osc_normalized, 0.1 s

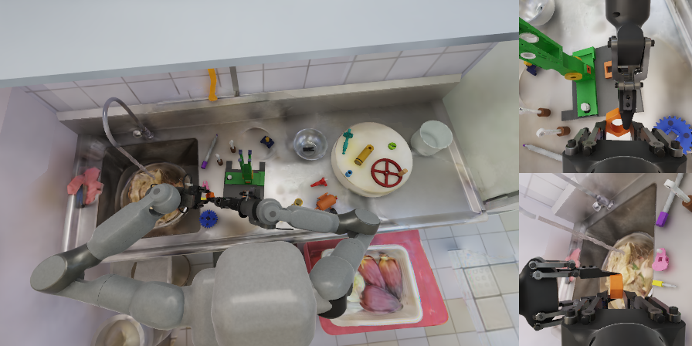R 370 149 195, 36 78 -51, 16 -59 -79, 24. L 383 156 196, 24 -37 -90, -92 22 -34, 34. Camera 75 -44 1285, 34 -2 -94, -10 -100 -2

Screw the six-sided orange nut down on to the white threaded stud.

[-0.012, -0.010, 0.005, 0.000, 0.000, 0.000, 0.49, 0.000, 0.000, 0.000, 0.000, 0.000, 0.000, 1.00]
